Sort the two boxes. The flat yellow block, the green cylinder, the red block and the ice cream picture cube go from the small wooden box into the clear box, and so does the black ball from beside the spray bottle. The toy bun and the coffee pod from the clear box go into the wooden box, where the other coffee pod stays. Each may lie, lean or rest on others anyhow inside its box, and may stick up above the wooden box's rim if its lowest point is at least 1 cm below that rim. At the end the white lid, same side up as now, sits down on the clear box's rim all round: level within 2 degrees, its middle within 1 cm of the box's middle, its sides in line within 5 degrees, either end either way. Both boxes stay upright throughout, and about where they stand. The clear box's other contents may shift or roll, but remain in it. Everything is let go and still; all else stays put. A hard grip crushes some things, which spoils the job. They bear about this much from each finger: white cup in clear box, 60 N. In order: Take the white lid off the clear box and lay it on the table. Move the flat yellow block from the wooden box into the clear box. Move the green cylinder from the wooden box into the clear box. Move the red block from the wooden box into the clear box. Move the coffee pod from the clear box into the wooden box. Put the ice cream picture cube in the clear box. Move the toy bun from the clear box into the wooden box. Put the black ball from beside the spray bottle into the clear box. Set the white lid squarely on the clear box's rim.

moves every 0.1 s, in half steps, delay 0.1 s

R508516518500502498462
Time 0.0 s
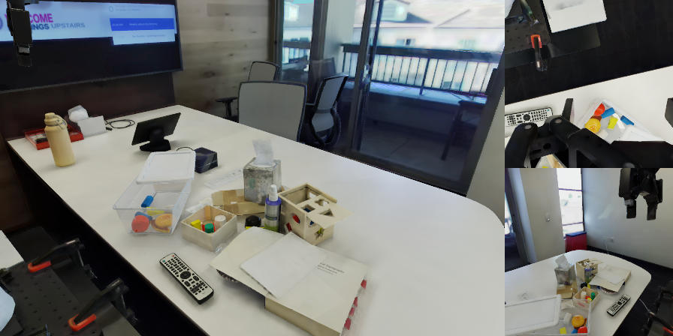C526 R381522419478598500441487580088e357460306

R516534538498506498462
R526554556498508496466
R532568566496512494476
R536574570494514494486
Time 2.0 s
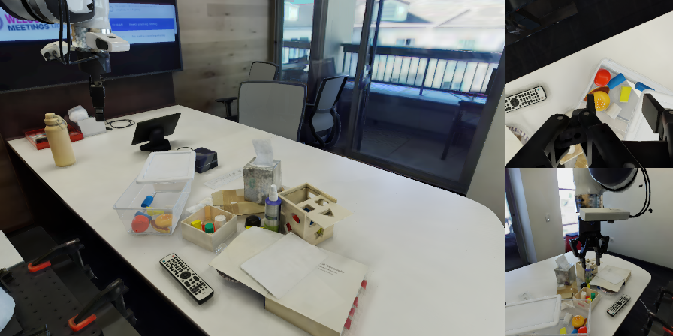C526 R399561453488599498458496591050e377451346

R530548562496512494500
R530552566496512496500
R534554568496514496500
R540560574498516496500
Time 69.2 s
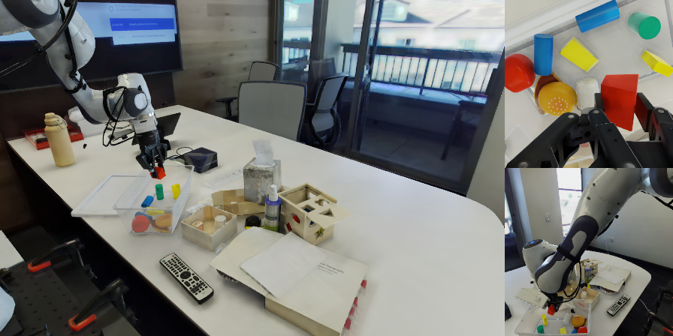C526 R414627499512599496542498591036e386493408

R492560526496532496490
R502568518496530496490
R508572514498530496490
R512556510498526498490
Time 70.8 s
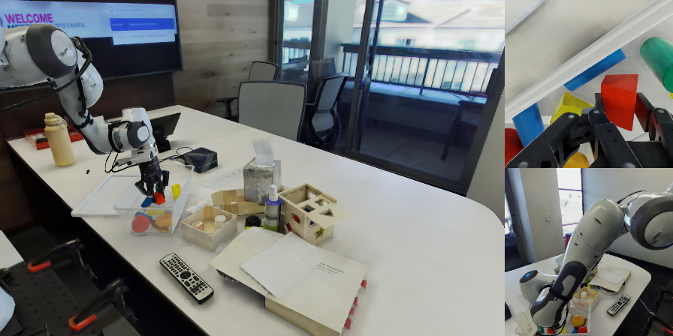C526 R410656502512599492562499579035e383517417

R512508508502508498490
R512504508502510498490
R512498508502510498490
R512498508502508498490
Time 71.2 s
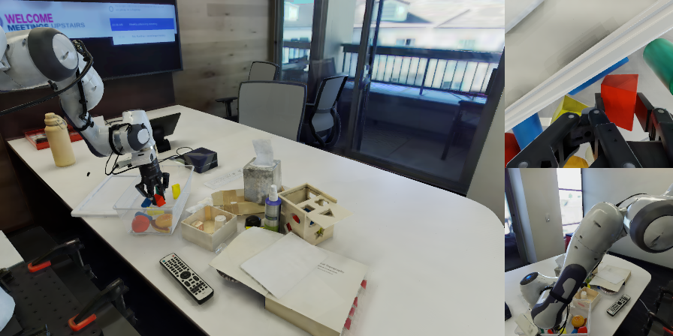C526 R410657502513599492562499579035e383518417

R512496508502508498490
R512498506502508498490
R510498506502508498490
R508500502
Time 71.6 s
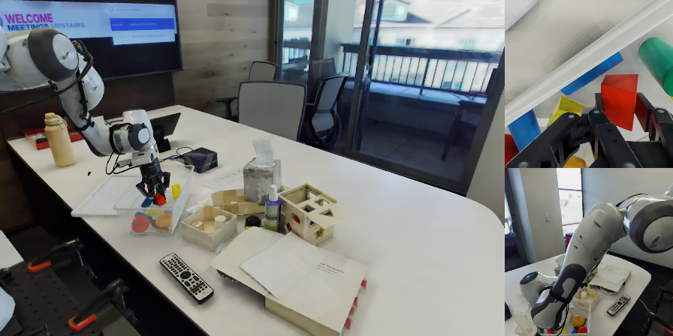C526 R411657502513599492563498578035e383519417

hold
hold
hold
hold
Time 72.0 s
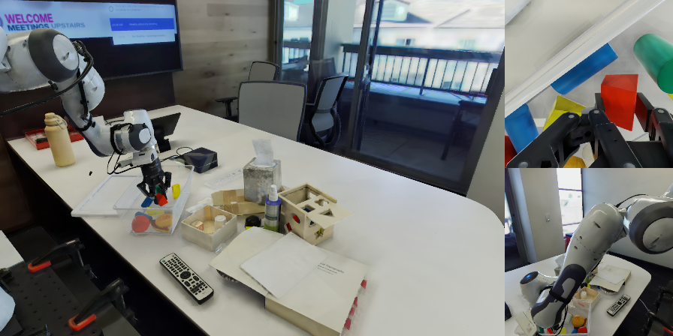C526 R412657503513599493565497576035e383519417

hold
R498484498498498502525
R498470494498496502525
R504450482488484508525
R512430468480472516516
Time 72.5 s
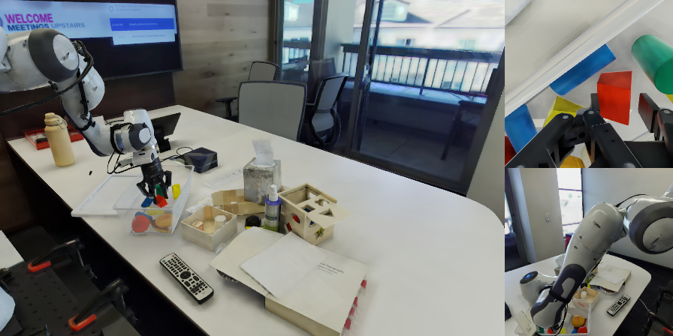C526 R412657503513599493565497576048e383518417

R528400444472464520507
R542378426470460526500
R550364414470460528500
R552360402470460528500
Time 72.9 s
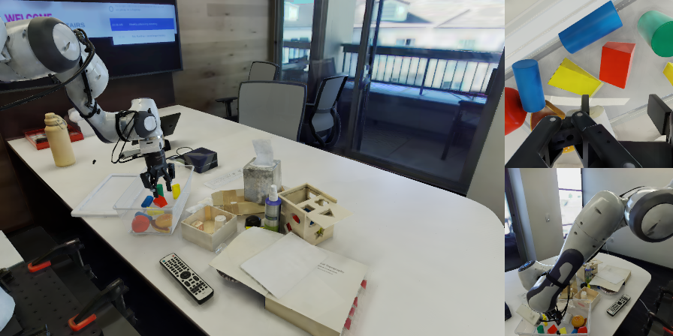C526 R417646499509598484553509584060e387512415

R542376406470456526500
R530396414468454526500
R510438434474462520500
R500474454482472516500
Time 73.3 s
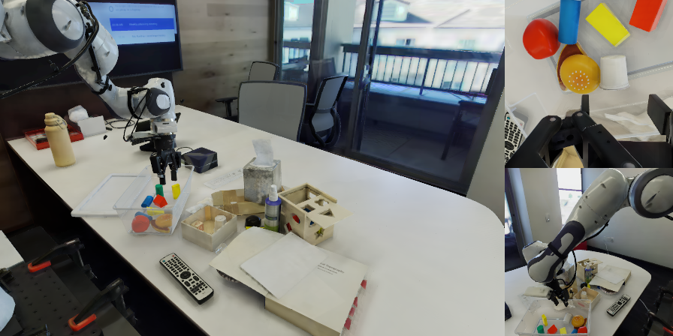C526 R426630489501596472536526590060e394503412

R494498470486478510500
R496506478490482508500
R498504484492486506500
R502500488492490504500
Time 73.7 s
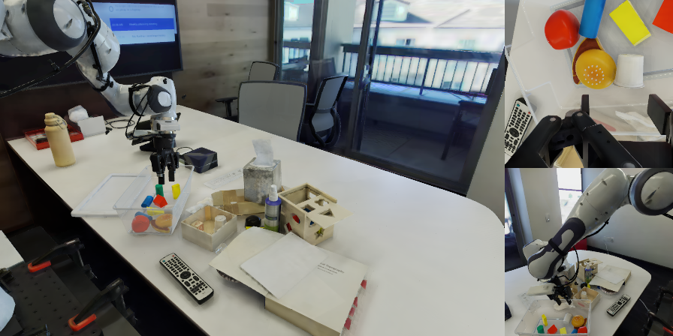C526 R425629486499594467528532591060e395502411

R504496490494490504500
R506494490494492504500
R506494490494492504500
R506494490494492502500
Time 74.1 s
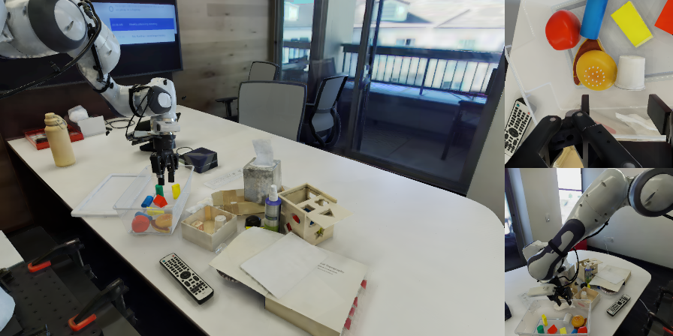C526 R425630486499594466527533591060e395502411

R504494492496494502500
R502496496
hold
hold
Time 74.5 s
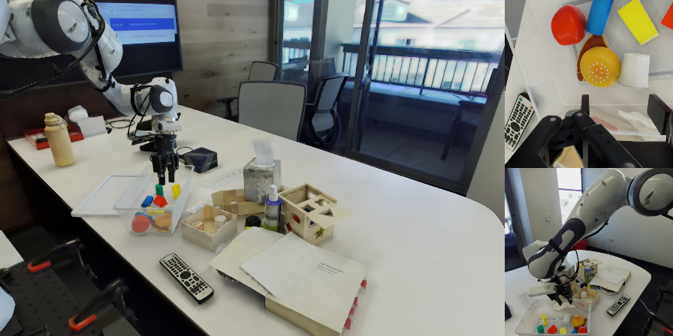C526 R426629485499594465524535591060e397503411

hold
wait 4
R502522504500500500506
R502542508500500500506
R502570510
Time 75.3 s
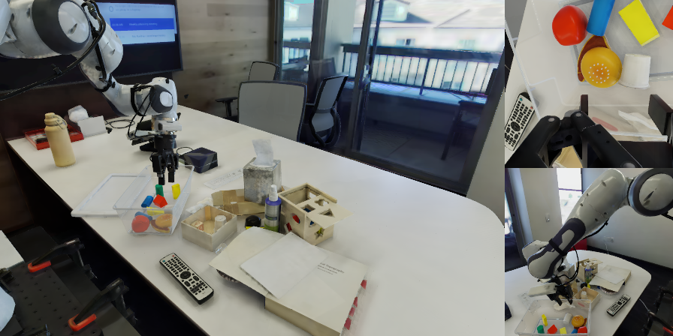C526 R426629485499593464524535591061e397503411

R502588510
R502598512
R502598514
R504574518508502500500
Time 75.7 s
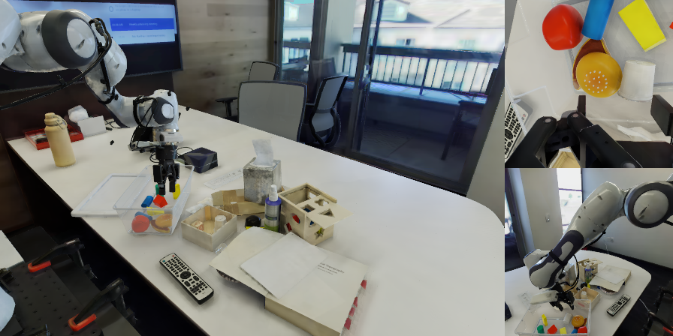C526 R425640483499592462523537590066e397511414

R504560518508502500500
R504548518508502500500
R502532518508502500500
R500532518508502500500
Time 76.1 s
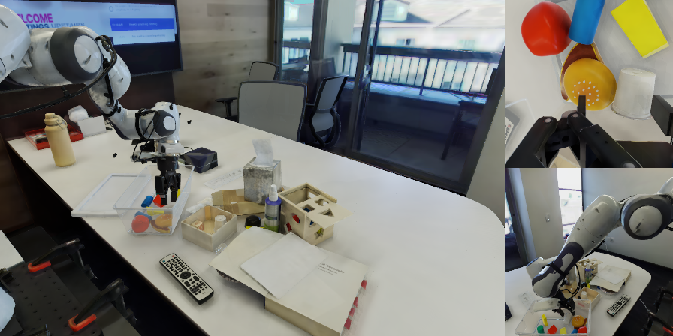C526 R426649483500592462523537590066e398517415

R500532518508502500500
R500534516506502500500
R500530516506504500500
R500528516506504500500
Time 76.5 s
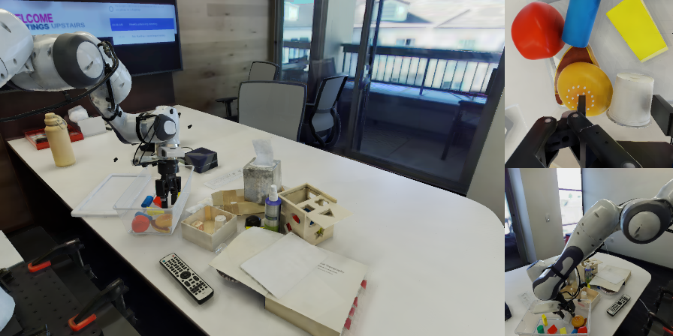C526 R426652483500593462522537590066e398520416

R500528514506504500500
R500526514506504500500
R500528512508504500500
R500524512508504500500
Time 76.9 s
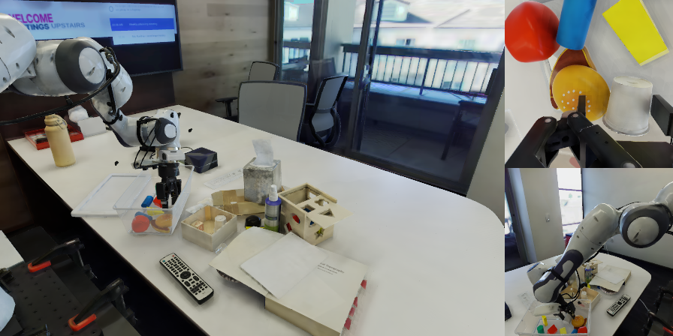C526 R426655483500592462522537590066e398522416

R500518512508504500500
R500514514506504500500
R498510514506504502500
R498508514506504502500
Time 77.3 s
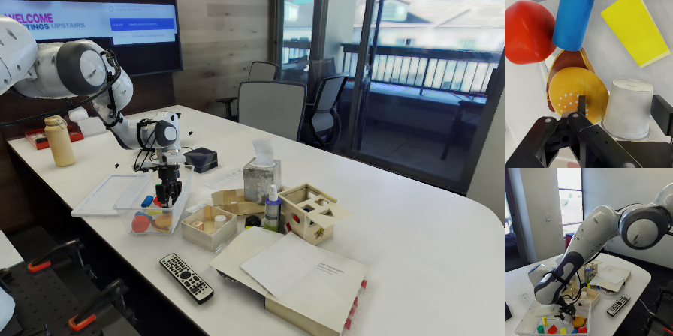C526 R426657483500593462522537590066e398524416

R498508512506504502500
R500506512506504500500
R498506508
R496504504
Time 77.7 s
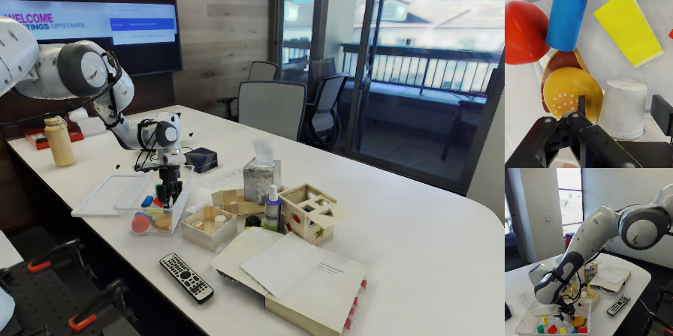C526 R426658485500593464523535591066e398524416

R496502502
hold
hold
hold
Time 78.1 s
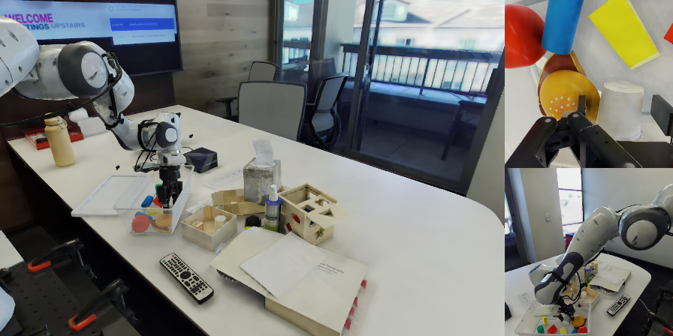C526 R426658485499594465524534591066e399524416

hold
R498498498500500500460
R498498498500500500460
R498498498500500500460
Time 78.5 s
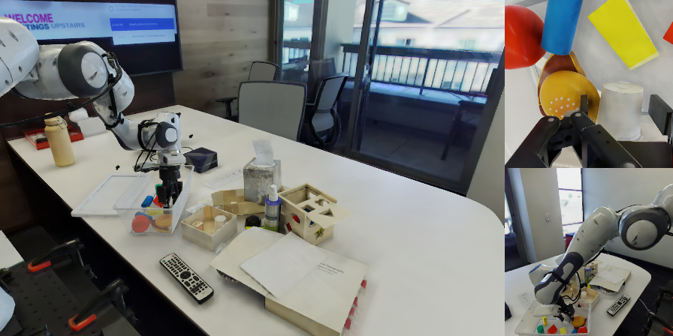C526 R426658485499594465524534591062e399524416

R498500496498500500460
R498500496498500500460
R498500496498500500462
R498500496498500500462
